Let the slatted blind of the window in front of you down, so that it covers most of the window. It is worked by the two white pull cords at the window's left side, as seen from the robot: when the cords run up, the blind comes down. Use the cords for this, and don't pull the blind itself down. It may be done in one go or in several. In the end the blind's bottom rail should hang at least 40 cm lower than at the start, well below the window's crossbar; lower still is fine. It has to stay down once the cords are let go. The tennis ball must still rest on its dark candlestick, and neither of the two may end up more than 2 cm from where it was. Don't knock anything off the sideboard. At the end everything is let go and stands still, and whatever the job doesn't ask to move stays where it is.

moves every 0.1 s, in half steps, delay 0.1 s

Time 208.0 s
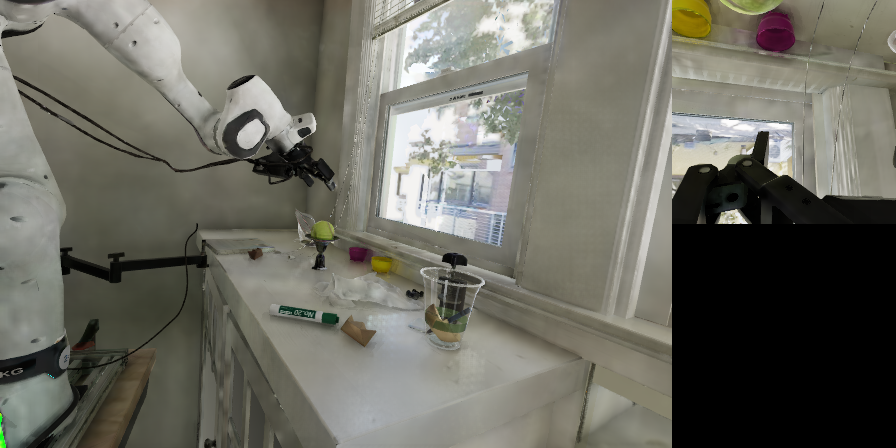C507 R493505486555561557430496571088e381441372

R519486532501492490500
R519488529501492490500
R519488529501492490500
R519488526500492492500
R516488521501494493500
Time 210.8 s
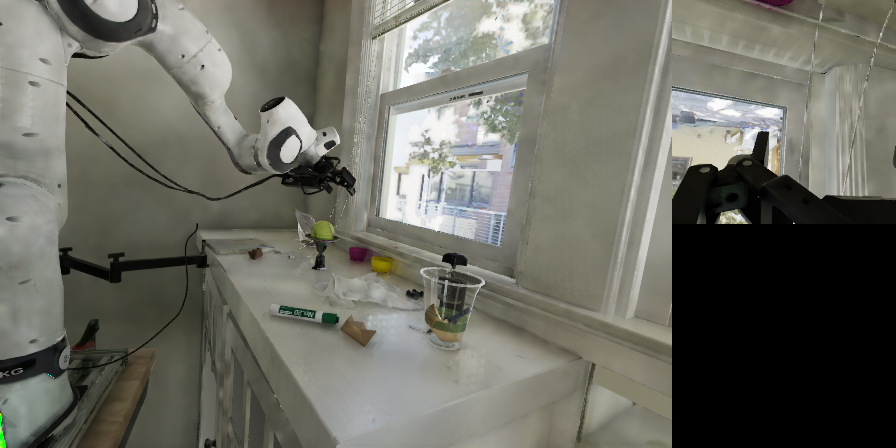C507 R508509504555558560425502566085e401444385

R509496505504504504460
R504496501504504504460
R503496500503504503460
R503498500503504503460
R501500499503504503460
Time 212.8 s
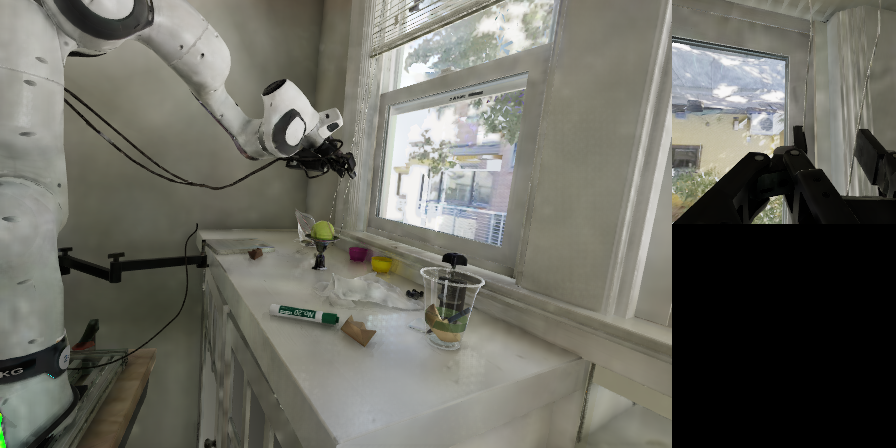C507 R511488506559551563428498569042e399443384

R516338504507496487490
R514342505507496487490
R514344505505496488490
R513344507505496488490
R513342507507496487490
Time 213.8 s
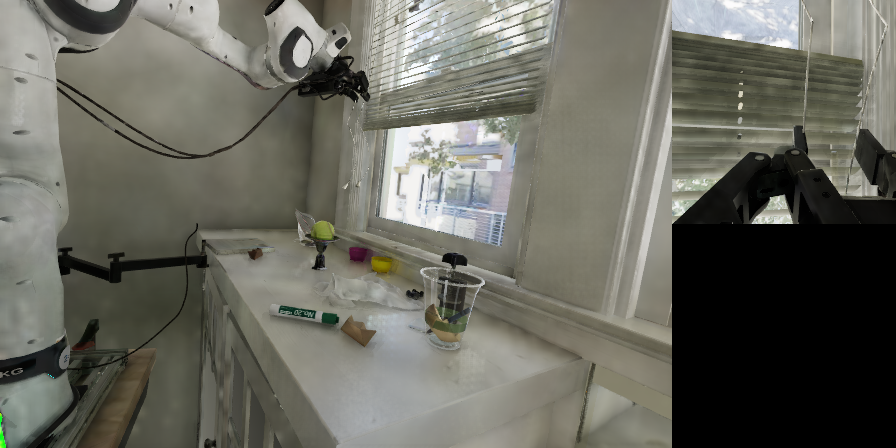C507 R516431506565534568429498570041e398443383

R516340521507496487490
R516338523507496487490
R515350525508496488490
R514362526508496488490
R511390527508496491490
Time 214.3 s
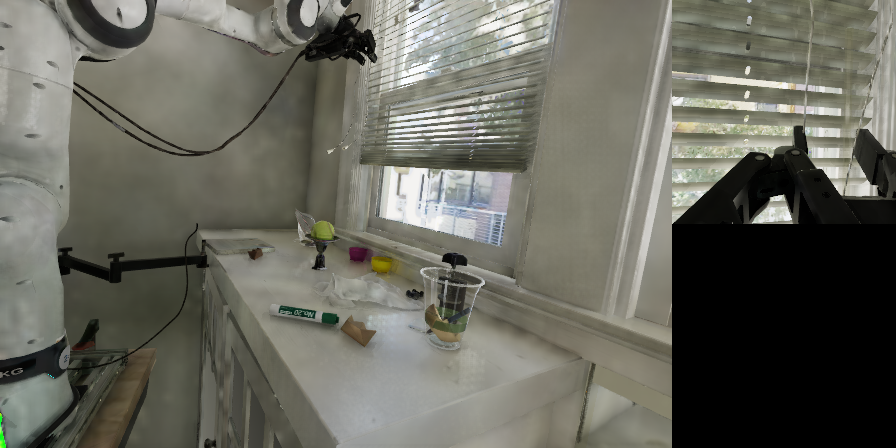C507 R518405507568527569429500570041e405446388

R508410527507496493490
R501440525504496496490
R498460523503496497490
R495476520
R492484517
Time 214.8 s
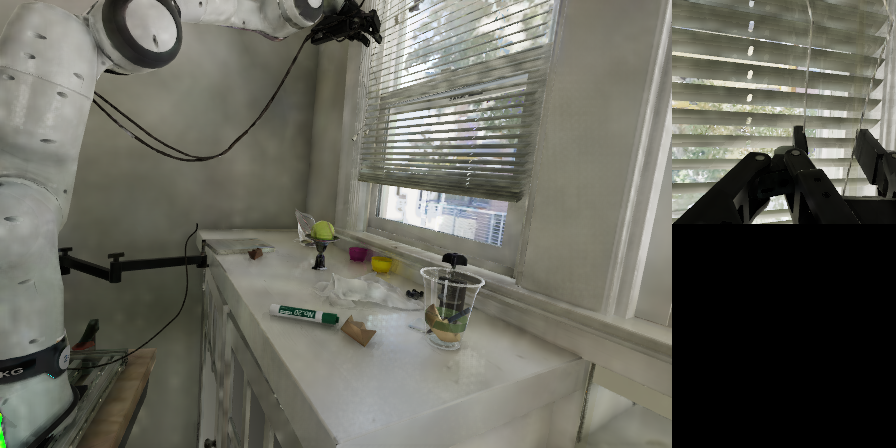C507 R520395508568523569429500570041e411449392

R492490517
R493494516
R493496516
R493500513
R495502512
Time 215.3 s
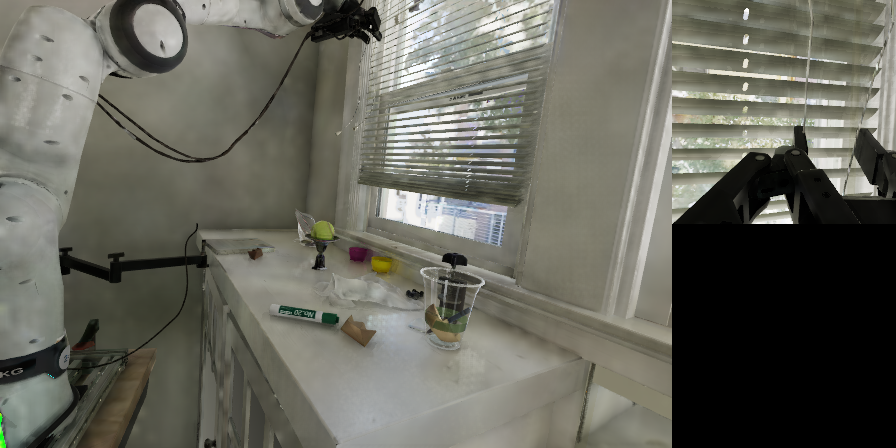C507 R520393509568522570428499570041e412450394

R495504509
R496506507
R497506506
R497506503
R499506501
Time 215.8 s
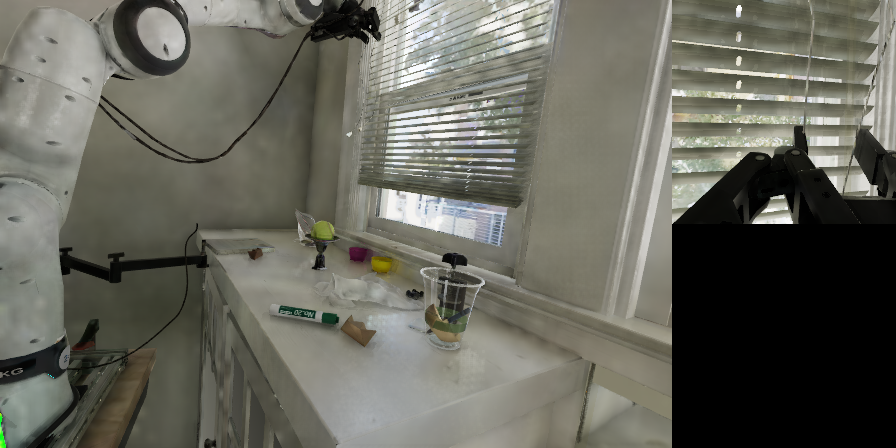C507 R519393510568522570428498570041e413450394

R499506501
R499506501
R499506501
R499506501
R499506501
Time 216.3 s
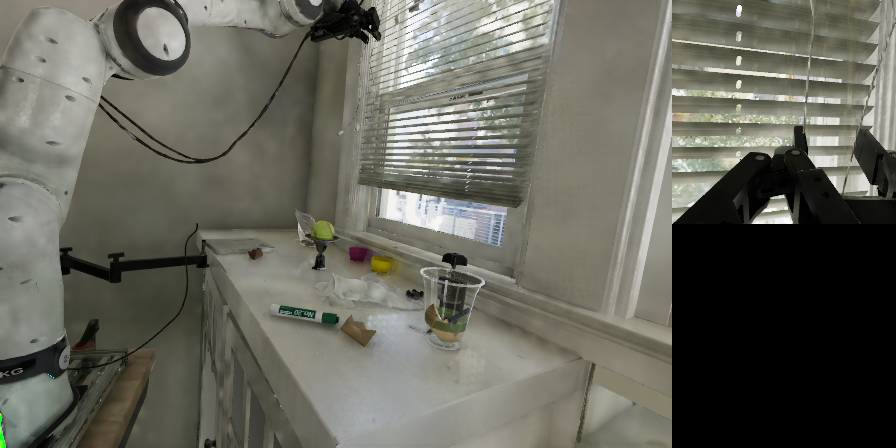C507 R519393510568522570428499569041e413450394

R499506501
R499506501
R499506501
R499506501
R499506501
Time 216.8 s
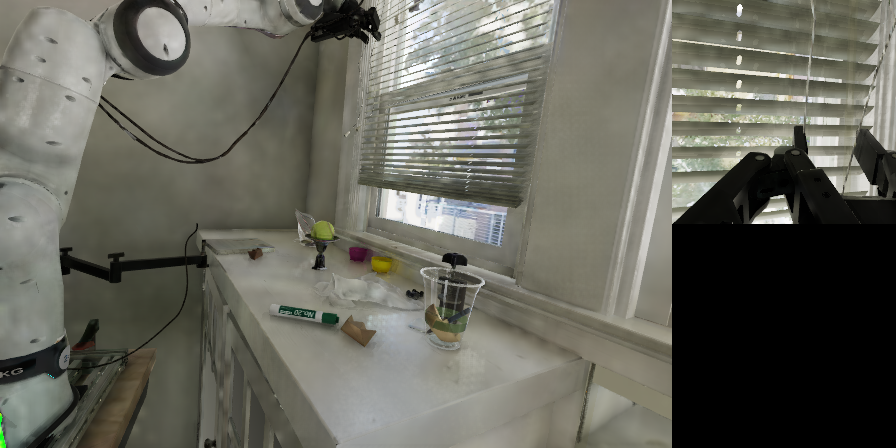C507 R519393510568522570428499569041e413450394

R499506501
R499506501
R499506501
R499506501
R499506501
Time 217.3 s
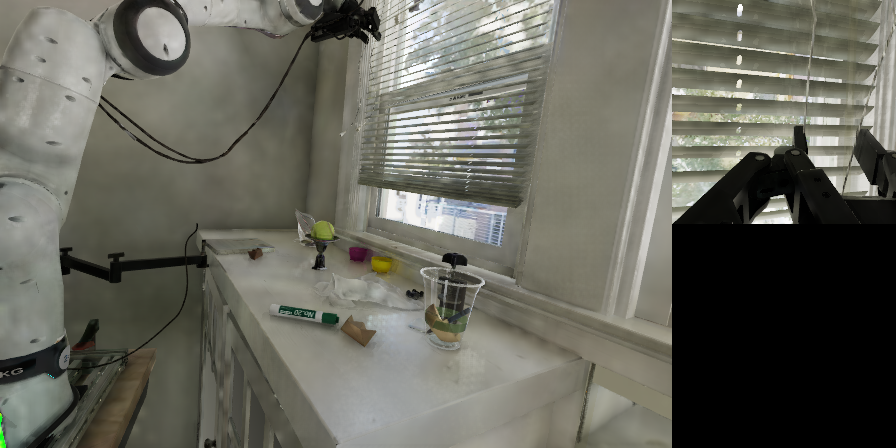C507 R519393510568522570428499569041e413450395

R499506501499498499525
R499506501499498499525
R499506501500498500525
R500502497503500503519
R502494489507502504510
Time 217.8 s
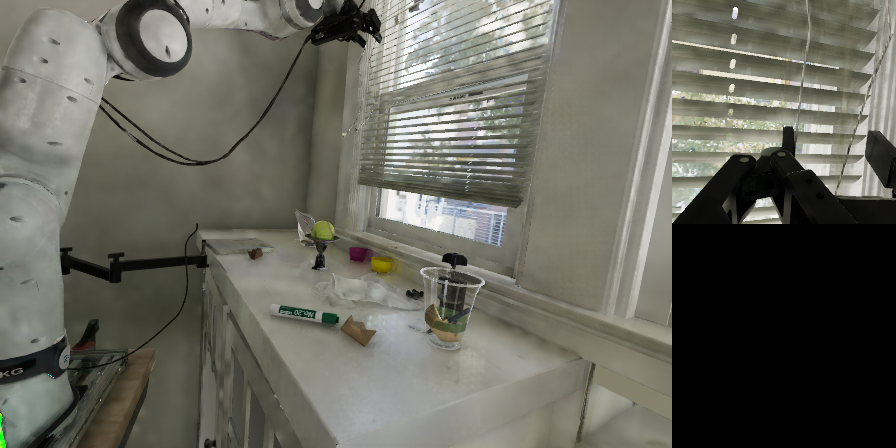C507 R519395512567523571427503568065e413450395

R500488486507504504500
R500490486507504504500
R500492486506504505500
R501496487504502504500
R500500492
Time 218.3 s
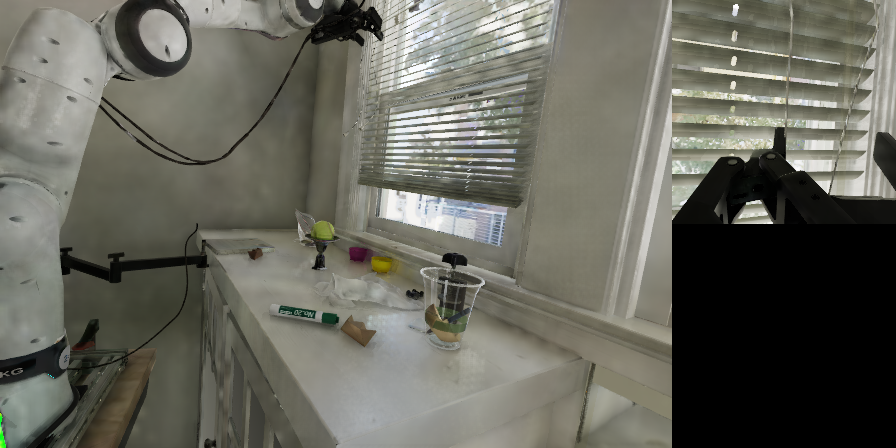C507 R519393510567522571427501569066e413450395

R498504496
R497504500
R497504503
R481504482500500500522
R462506462500500500522
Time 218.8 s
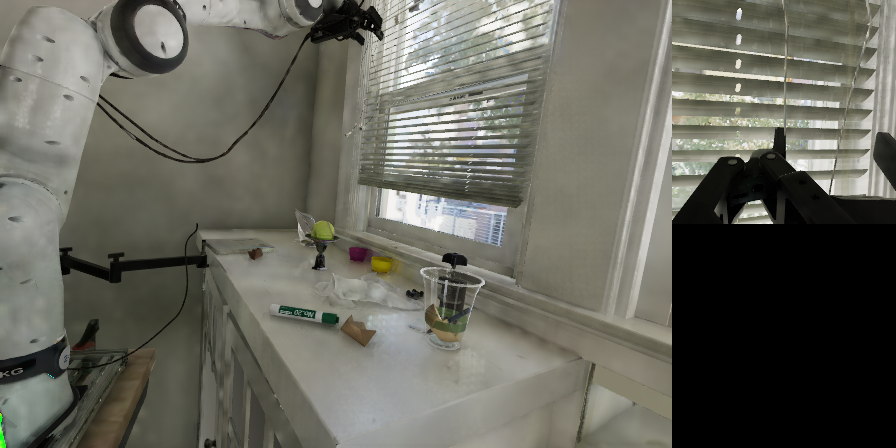C507 R519393510567522571428499569069e410449392

R444508442497500500519
R434512433496500499510
R433516434494500497500
R441520443493500496500
R458520458493500496500
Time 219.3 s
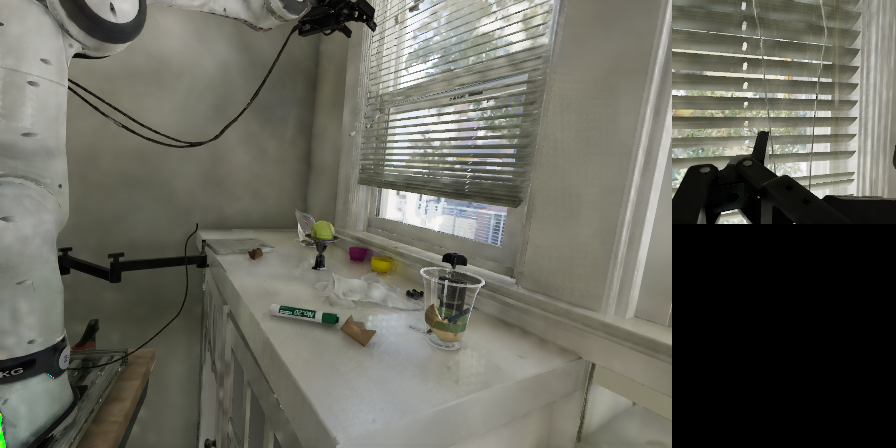C507 R510393500567521571428496569088e399444384

R469518466493500496500
R476514473493498496500
R481510477494498495500
R482504481494498495500
R484502485494498495500
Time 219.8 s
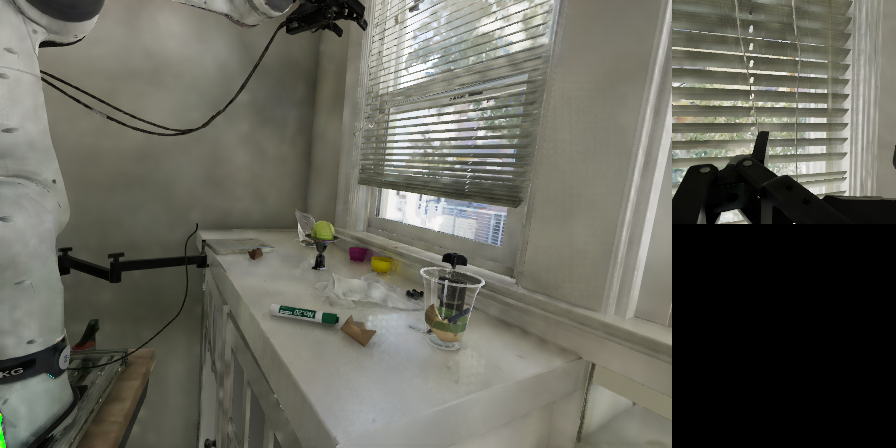C507 R505396494568523570429497570088e391441378

R484500488494496495500
R484498488496496493500
R485496489496496493500
R490496493496496493500
R493494499496496493500
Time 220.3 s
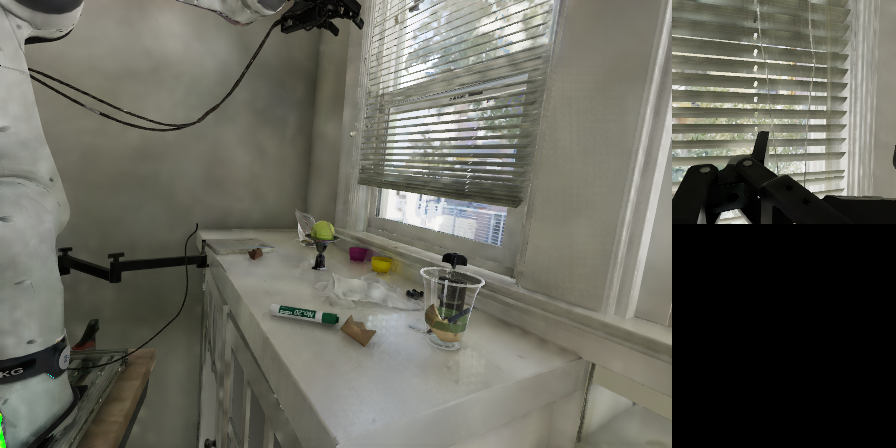C507 R502396491568523570429497570088e387441376

R497494503497496494500
R499494507497496494500
R499492507497496494500
R499492507496496493500
R499492507496496496500
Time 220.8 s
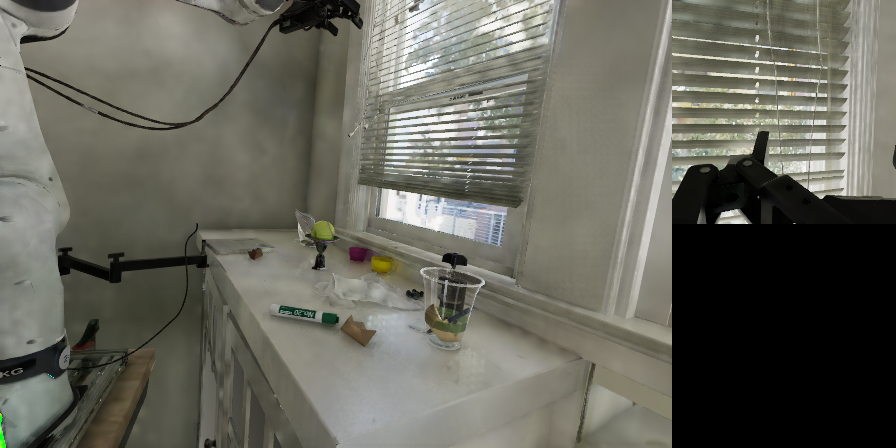C507 R502397491568523570429498570088e386441375

R499492507
R499492507
R499492507
R499494507
R502496507
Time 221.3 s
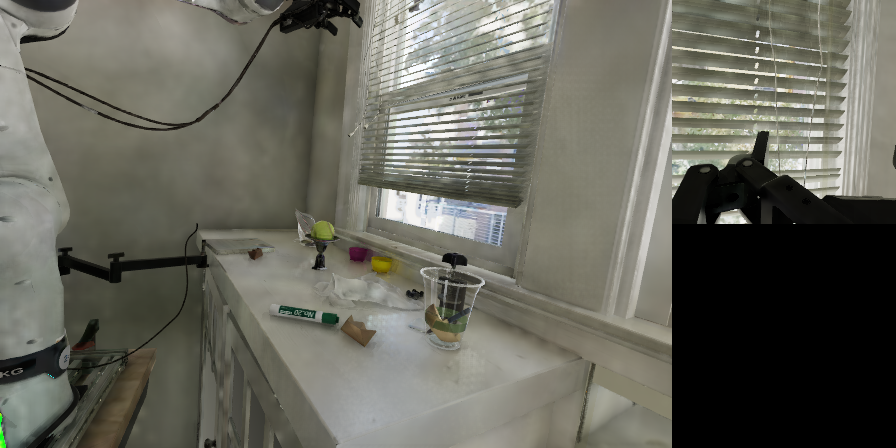C507 R502396491568522570428500569088e386441375

R503500506
R504502504
R503502503
hold
hold
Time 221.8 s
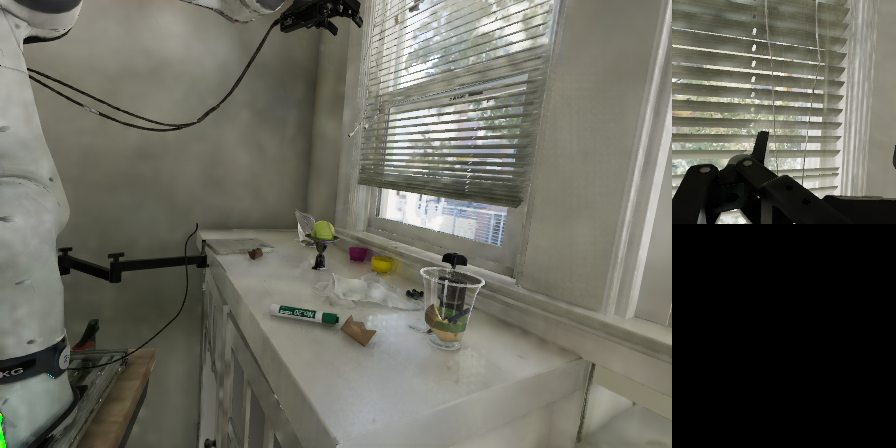C507 R502396492567523571427500569088e387441376

hold
hold
hold
hold
hold
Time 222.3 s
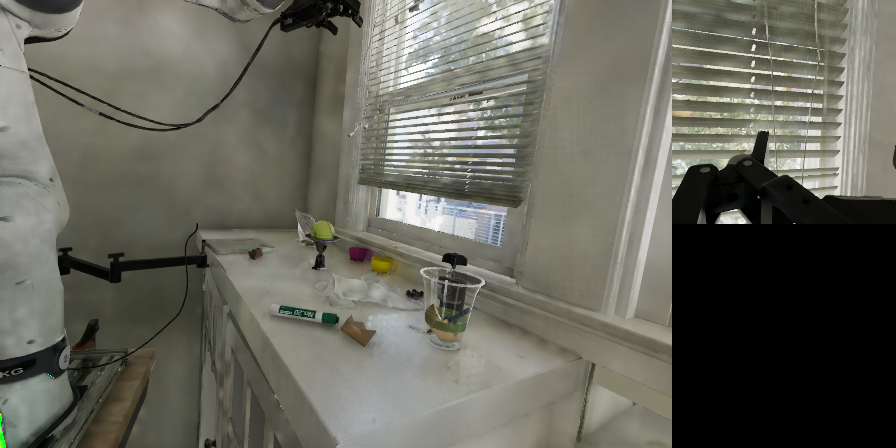C507 R502395492567523571427500569088e387441376

hold
hold
hold
hold
hold
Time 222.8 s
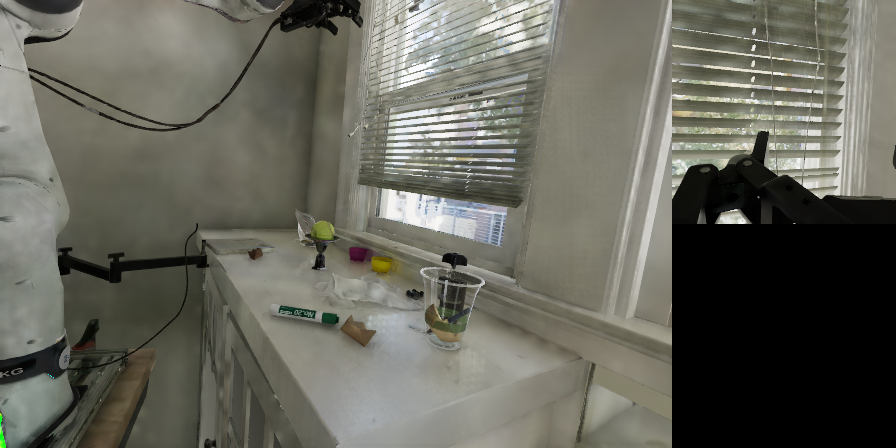C507 R502395492567523571427500569088e387441376

hold
hold
hold
hold
hold
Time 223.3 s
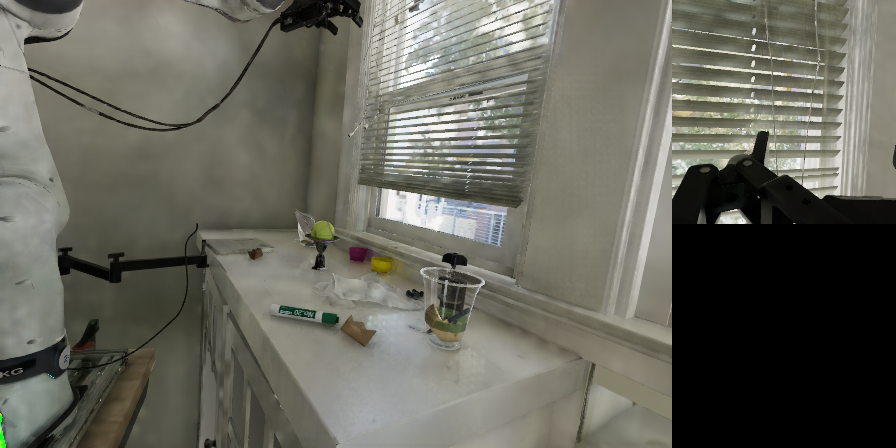C507 R502395492567523571427500569088e387441376

done
